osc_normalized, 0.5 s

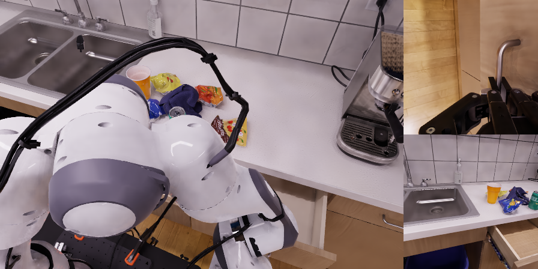R 299 -432 65, 49 1 -87, 87 3 49, 9. Camera 3 -385 942, 59 24 -77, 38 -92 0

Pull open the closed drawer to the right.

[-0.042, -0.003, 0.000, 0.000, 0.019, -0.009, 0.99]
